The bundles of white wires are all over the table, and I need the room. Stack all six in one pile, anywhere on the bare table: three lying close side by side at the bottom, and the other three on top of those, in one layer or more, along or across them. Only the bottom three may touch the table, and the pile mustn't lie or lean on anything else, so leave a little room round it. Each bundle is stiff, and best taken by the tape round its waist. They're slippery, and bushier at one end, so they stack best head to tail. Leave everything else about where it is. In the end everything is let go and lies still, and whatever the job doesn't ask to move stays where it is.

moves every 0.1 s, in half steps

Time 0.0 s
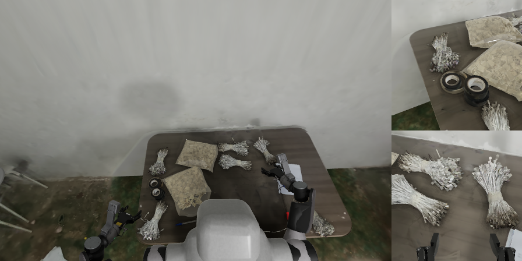C551 R594762396476558578596501528070e590755274 L410761339529558576593499465071e440734224

R493500504500498500500e500500503
R470498515503490503500e502500514
R437494529504480504500e506498527
R407490541504472507500e510496543
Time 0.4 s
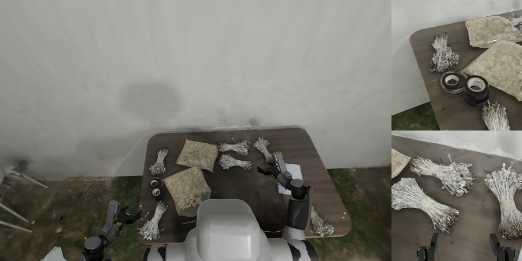C551 R588762399471557577594502534070e590755276 L410761339529558576593499465071e440734224

R381484549505464509500e513494557
R363482550507458507500e514488567
R349482544507452504500e516484575
R342484534506448503500e518476583
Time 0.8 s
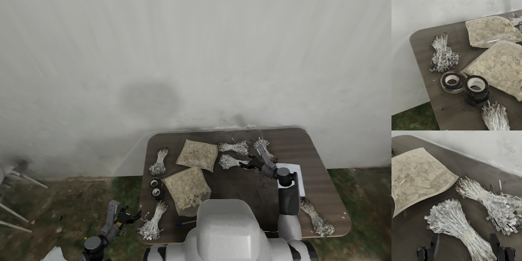C551 R561759408446552567580505560070e593753288 L410761339529558576593499465071e440734224

R347488524503446500500e520468588
R361496513502446496500e520460591
R381506505502448493500e522452590
R405516499500452489500e523446586
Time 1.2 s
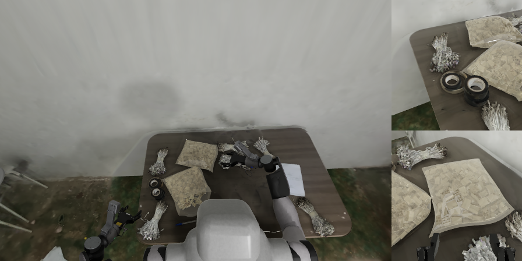C551 R529760410424552539548504588070e597744308 L410761339529558576593499465071e440734224

R436528497498458483500e523438583
R467532501496464479500e523432577
R503536509495470477500e524426571
R534534515495476477500e524424563
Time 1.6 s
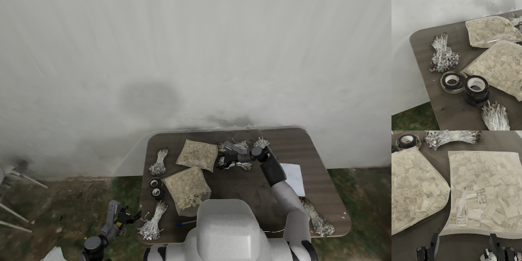C551 R523767409424563517524503597070e601731322 L410761339529558576593499465071e440734224

R563532523496482476500e524424552
R583524529498488474500e523424544
R595514534498494474500e522428535
R602504535499500479500e520434527
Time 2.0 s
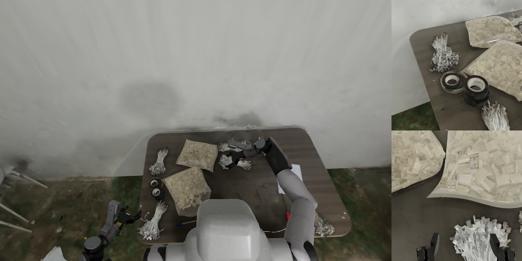C551 R538772413434575509517502599070e605717330 L410761339529558576593499465071e440734224

R604498534499502482500e519440520
R598494528500502483500e515448516
R581488525500504486500e512458510
R562488519500504492500e510468507
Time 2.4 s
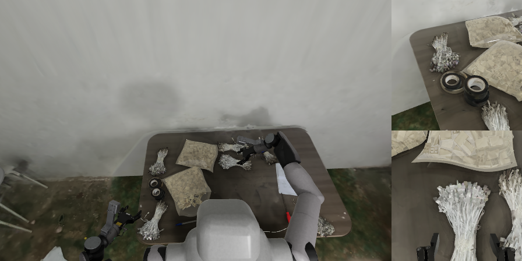C551 R555771418442581510518501598070e608708333 L410761339529558576593499465071e440734224

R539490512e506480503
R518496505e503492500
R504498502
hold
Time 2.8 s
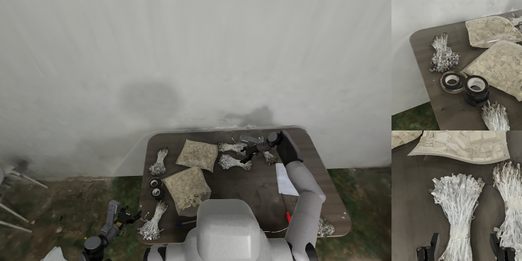C551 R559770419443581511519501598070e608707333 L410761339529558576593499465071e440734224

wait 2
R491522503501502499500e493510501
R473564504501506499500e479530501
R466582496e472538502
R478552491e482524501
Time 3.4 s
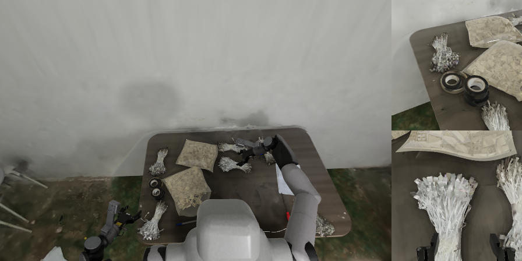C551 R555780420444582513521500598070e606710333 L410761339529558576593499465071e440734224

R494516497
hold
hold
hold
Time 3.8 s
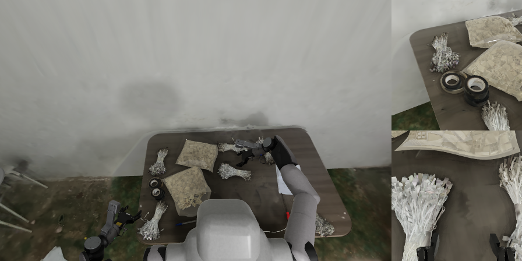C551 R555781419444582512522500598070e605711333 L410761339529558576593499465071e440734224

hold
hold
R497500494e506502494
R496500479e523504484
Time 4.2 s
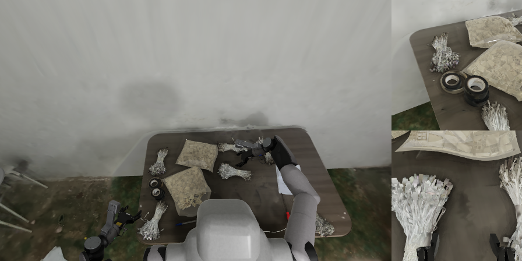C551 R554781419444582513522500598070e607711332 L410761339529558576593499465071e440734224

R494500459e543506467
R495500439e556506455
R492500428e559502449
R493500429e551500455
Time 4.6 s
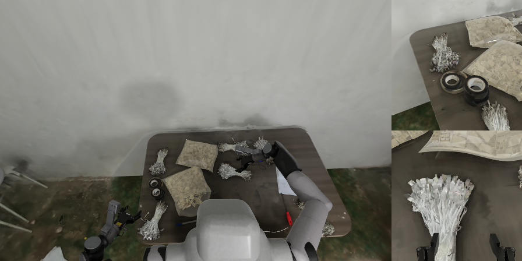C551 R552781408444582513522499598070e616712325 L410761339529558576593499465071e440734224

R496502446e533498468
R498502472e515500486
R500500492
hold
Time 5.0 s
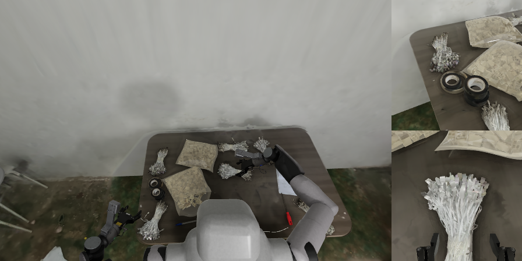C551 R552781403444582513521500598070e619712321 L410761339529558576593499465071e440734224

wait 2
R499506499
R496510498
R494514500497498500500
R494514500
R494514500
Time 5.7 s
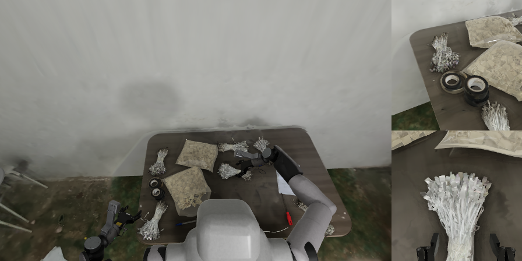C551 R551783403444582511521501598070e618713322 L410761339529558576593499465071e440734224

R493512501
R493516498
R493516498
R494516497
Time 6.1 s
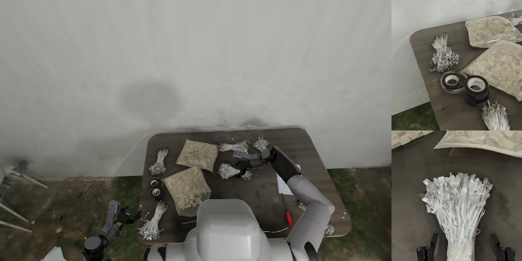C551 R550785403444582512521501598070e617714323 L410761339529558576593499465071e440734224

R493516498
R493516498
R493516498
R496512498
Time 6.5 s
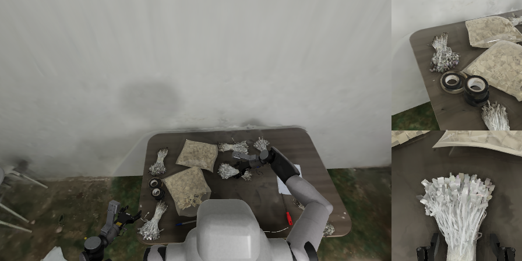C551 R548788403444582511521501598070e616715323 L410761339529558576593499465071e440734224

R499512499
R500512497
R500514497
R500514497
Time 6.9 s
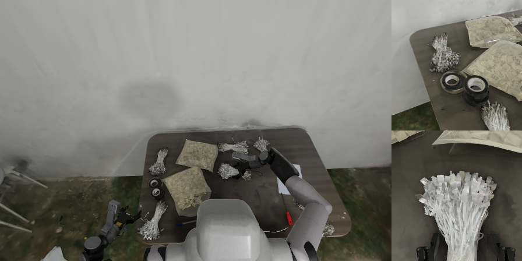C551 R548789403444582511521501598070e616715323 L410761339529558576593499465071e440734224

R499514499
R499514499
R499514499
R500516497
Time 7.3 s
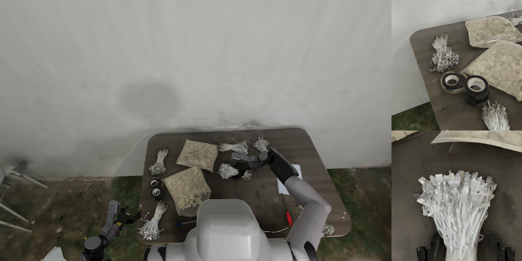C551 R548790404443581512521500598071e615716323 L410761339529558576593499465071e440734224

R500500500
R500500500500500500500
R500500500
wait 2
R501496499
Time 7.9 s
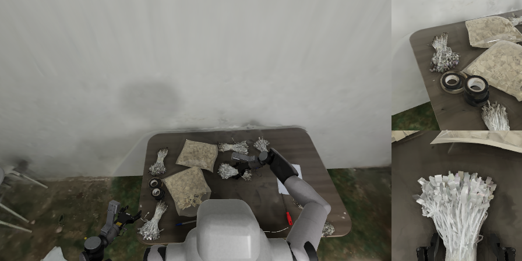C551 R548790404443581512521500598071e615716324 L410761339529558576593499465071e440734224

R501492499500500497500
R500494500500500497460
R499496501500498500460
R500500500500498500460
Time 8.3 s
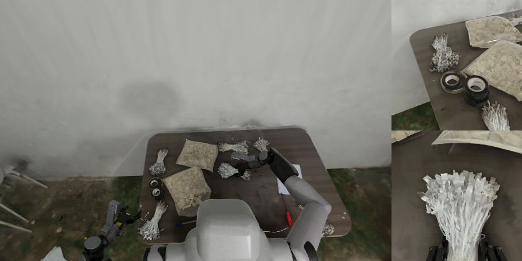C551 R548790404444582512521500598039e615716323 L410761339529558576593499465071e440734224

R499498501500500500460
R499500499500500500464
R500500500500500500464
R500500500500500500465
R500492500
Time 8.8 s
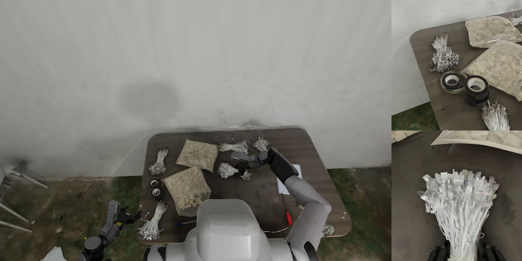C551 R548789404444582512521500598036e615715324 L410761339529558576593499465071e440734224

R500484500
R500466500
R500450503
R497428506
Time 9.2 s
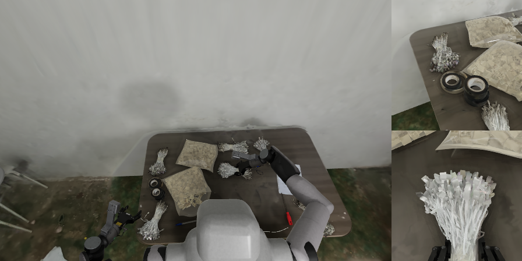C551 R548784403445583511521501598034e618713322 L410761339529558576593499465071e440734224

R497414508
R498408472504514502490
R502412435504530502490
R503450442501518501490
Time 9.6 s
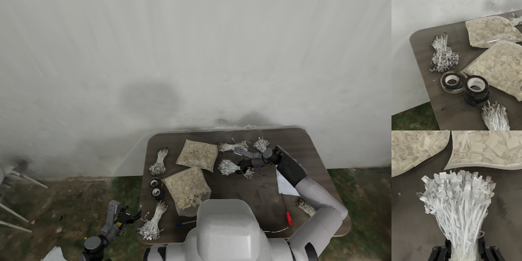C551 R548768396446582518532500595033e625709316 L410761339529558576593499465071e440734224

R504484475
R501496501
R500494503
R500494503
R498494504
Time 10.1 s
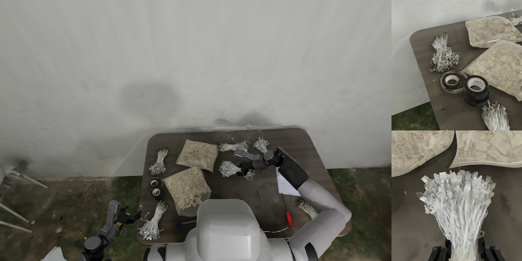C551 R549768394446582518533500594033e627708314 L410761339529558576593499465071e440734224

R499496501
hold
hold
hold
R500502497e503496497
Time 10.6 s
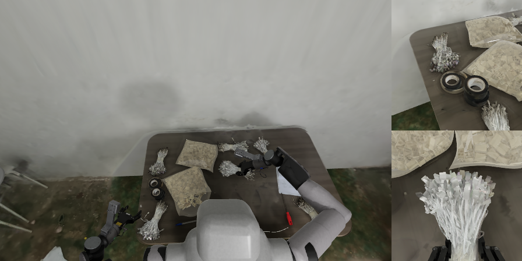C551 R548767394446582519533500594033e628708313 L410761339529558576593499465071e440734224

R498512483504500496490e513486490
R497526462507498493490e525470479
R497536436506496494490e532460470
R506544420504502496490e536454460
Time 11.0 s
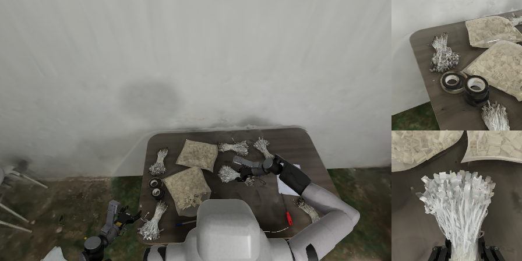C551 R548773386448582523534495594033e632703309 L410761339529558576593499465071e440734224

R510546405501508499490e537452451
R511544398496512501490e532456450
R511536404493514504490e527462453
R509524422493514504490e519472460
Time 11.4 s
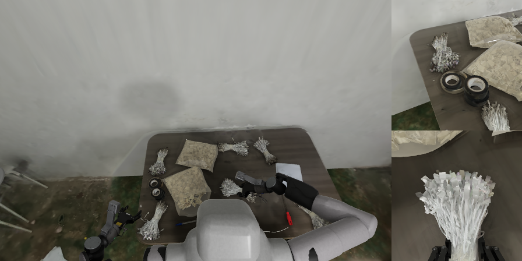C551 R549781367449582525543499590033e638695300 L410761339529558576593499465071e440734224

R507514449494510503490e511482473
R502504479e505492487
hold
hold
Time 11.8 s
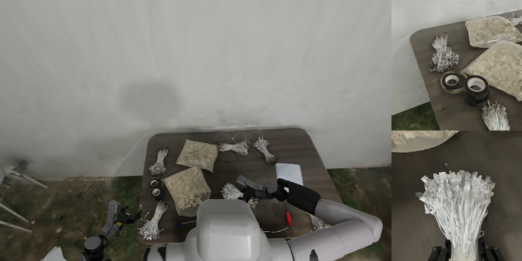C551 R550782363449582525545501589033e639693298 L410761339529558576593499465071e440734224

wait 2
R500520500
R500542500503500500490
R502544496
R500530494
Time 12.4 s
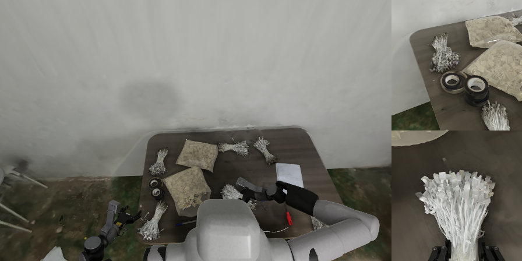C551 R550788363449582527546500589033e638695299 L410761339529558576593499465071e440734224

R499512499500500500520
R501506499500500500520
R500504497499500499518
R502506496
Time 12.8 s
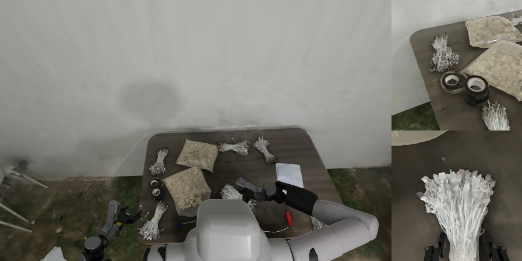C551 R550788363449582527546499589052e638695299 L410761339529558576593499465071e440734224

R502504496
R500504497
R500504497
R510488493
R520474489
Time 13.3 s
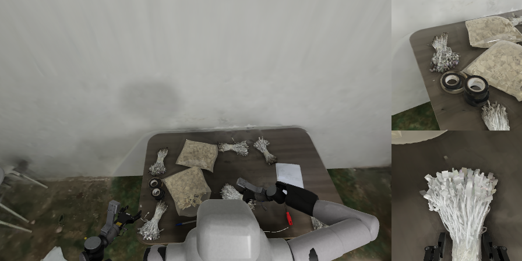C551 R551787362449582526546500589052e638694298 L410761339529558576593499465071e440734224

R534450487501500501516
R543434484503500500516
R530426532504516499511
R509422579506532500500
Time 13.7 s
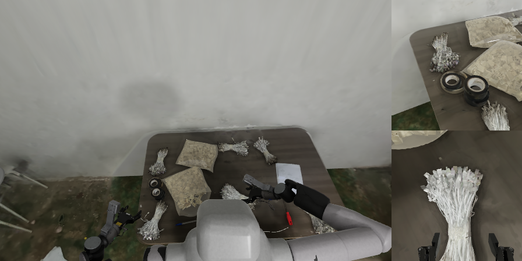C551 R557775364451582530553500585067e641690290 L410761339529558576593499465071e440734224

R497448561506520503500
R495478521
hold
hold
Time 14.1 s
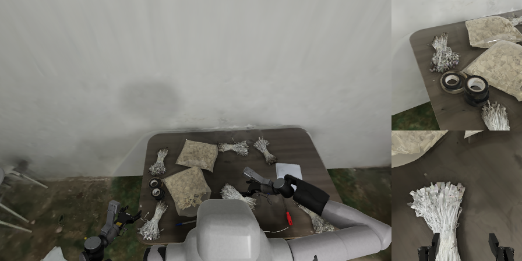C551 R556771369452581534557499582068e641690292 L410761339529558576593499465071e440734224

hold
R500500511501502501500e498502507
R496500540503508503500e494506522
R492502576506518506500e486514546
R486502610507526507500e477518569
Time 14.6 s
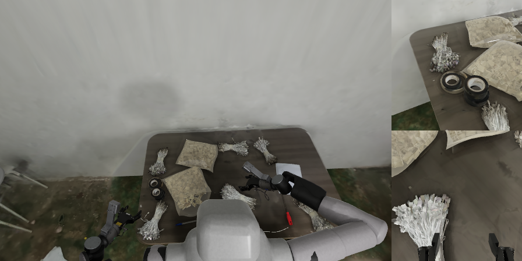C551 R556770377452579539563499578068e640691296 L410761339529558576593499465071e440734224

R484504634507532507500e465520585
R482500652510538507500e452520598
R481498661508542506500e441518603
R480498656506546506500e429516603
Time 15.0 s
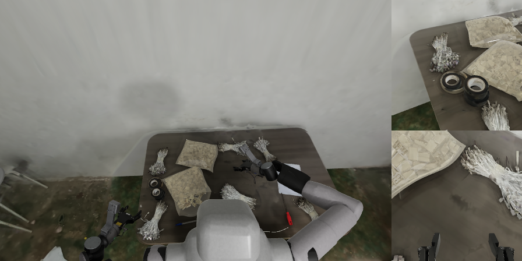C551 R553771411464573557585500553068e629695316 L410761339529558576593499465071e440734224

R480494648506548503500e420512598
R481494628503546500500e413506591
R480490610500544500500e412500578
R481488587500540500500e416496566
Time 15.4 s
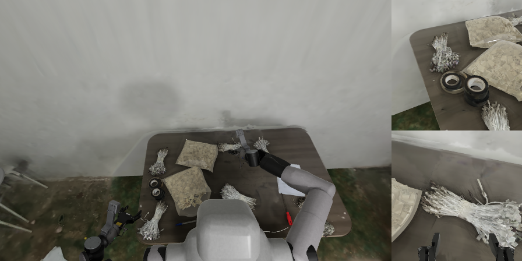C551 R551769435484573567598501521068e613696333 L410761339529558576593499465071e440734224

R483488563500532497500e428496549
R486490541500524497500e444496534
R489494524500514500500e466496519
R495498510e486498508
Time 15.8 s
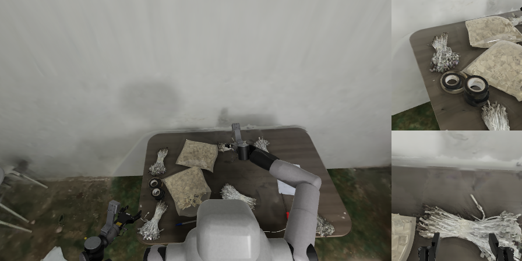C551 R549768442494573568600501507068e603696339 L410761339529558576593499465071e440734224

hold
hold
hold
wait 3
R504510527499500499460
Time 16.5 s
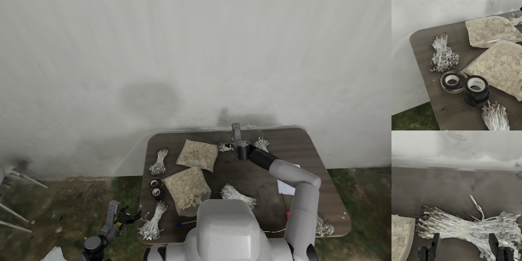C551 R549768444495573568600501507062e602696340 L410761339529558576593499465071e440734224

R506520552500500497460
R508530558500500497460
R506538544499500499469
R508534534499500499481
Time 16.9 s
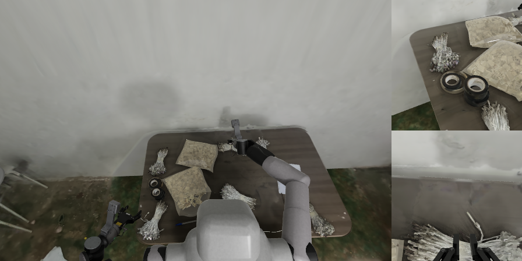C551 R550773454495573568600500507010e593698343 L410761339529558576593499465071e440734224

R504530524499500499493
R502526517
R501524513
R501522510
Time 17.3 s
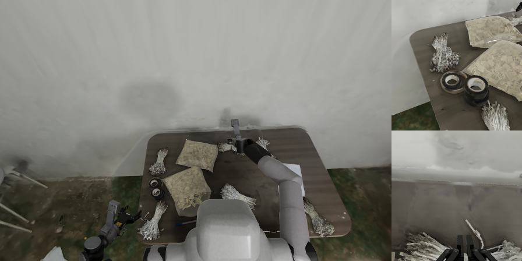C551 R551776458496573568600500507004e587700344 L410761339529558576593499465071e440734224

R501518507
R500514503
R501514501
R500516503
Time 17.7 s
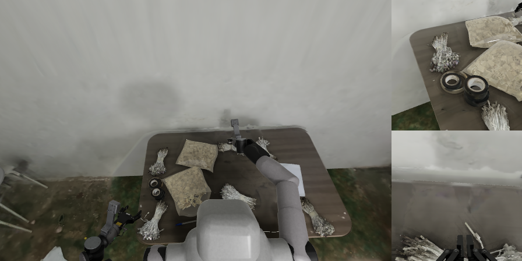C551 R551778460496573568600500506004e584702345 L410761339529558576593499465071e440734224

R500518503
R500516503
R500512500
R500508497
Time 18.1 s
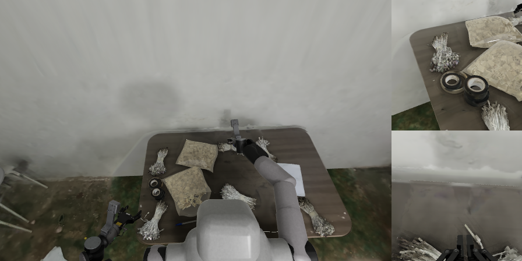C551 R551780461496573568600499506004e581703345 L410761339529558576593499465071e440734224

R499506496
R500506497
R500506497
R500506497
R500504497
hold
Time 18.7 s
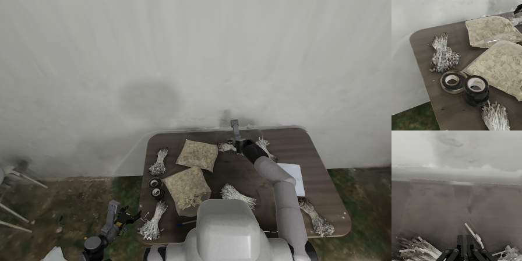C551 R551781461496573568600499506004e581703345 L410761339529558576593499465071e440734224

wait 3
R499506501
R494510503500500503500
R494512503
R496508504
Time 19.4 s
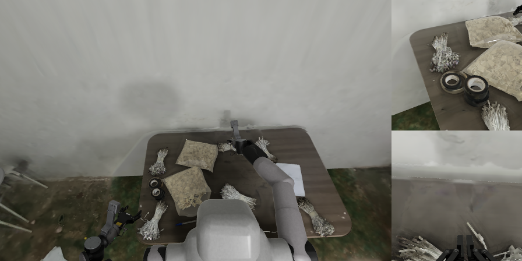C551 R551783461495573568600500507004e580704345 L410761339529558576593499465071e440734224

R497508503
R499512501
R499514501
R499514501
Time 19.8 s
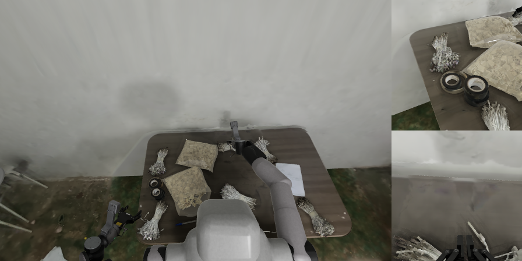C551 R551785461495573568600501507004e577706345 L410761339529558576593499465071e440734224

R499512501
R499508501
R499508501
R499510501
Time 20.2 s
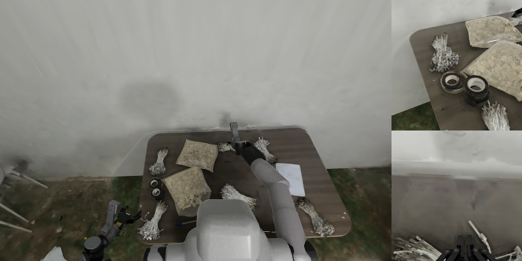C551 R550787461495573568600501507004e576707345 L410761339529558576593499465071e440734224

R499512501
R499512501
R500508500
R501504499
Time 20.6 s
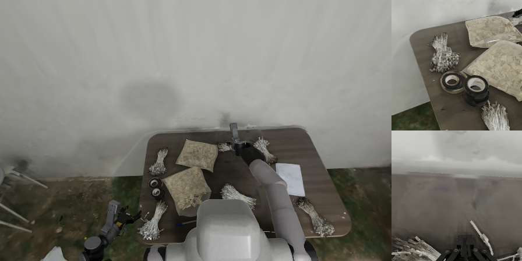C551 R550789461495573568600501507004e574708344 L410761339529558576593499465071e440734224

hold
hold
R505502490
R509502480499502499500
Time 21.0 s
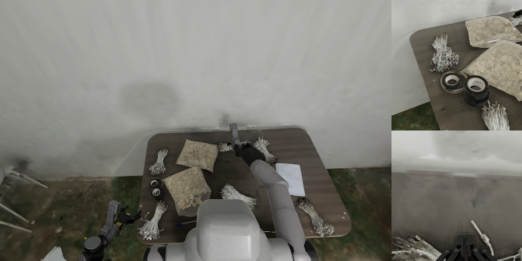C551 R551789460496573568600500507004e577708344 L410761339529558576593499465071e440734224

R511500465496502501500
R511498456494500503500
R514498445493500501500
R517496440493500501500
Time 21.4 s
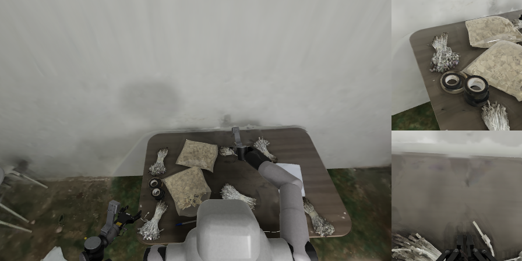C551 R554790450496576565600500506004e590705342 L410761339529558576593499465071e440734224

R515496434493500501500
R517496434492500500500
R516498433492500500500
R517498431493500501500
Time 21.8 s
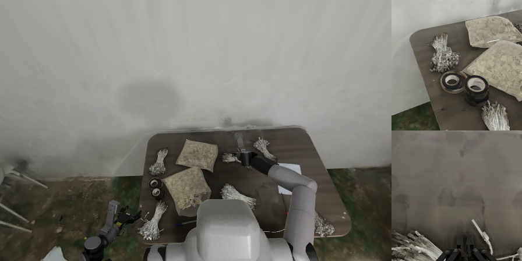C551 R557790437497579561600499506004e603703338 L410761339529558576593499465071e440734224

R517498434493500501500
R516498438493500501500
R513498452493500501500
R509498463
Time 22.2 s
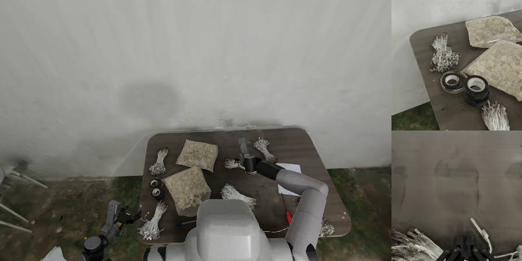C551 R560790425496582557600500506004e611701333 L410761339529558576593499465071e440734224

R506482483
R501466499
R500436492
R499414479
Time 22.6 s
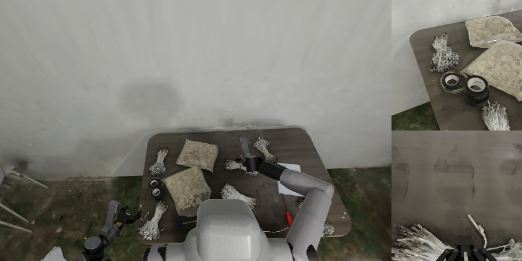C551 R561782421497583556600500506004e615697331 L410761339529558576593499465071e440734224

R498404463501500501540
R500402453501500501540
R498436472501498501540
R499472496504498502534
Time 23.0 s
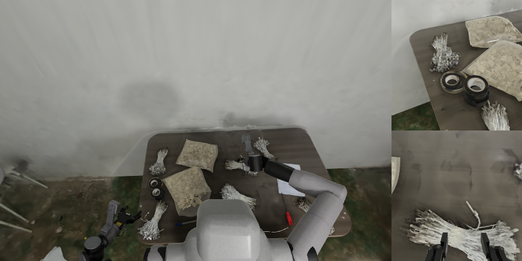C551 R561769414497583556600500506051e621692327 L410761339529558576593499465071e440734224

R500492503501500501523
R499496501501502501511
R499496501
R497496503
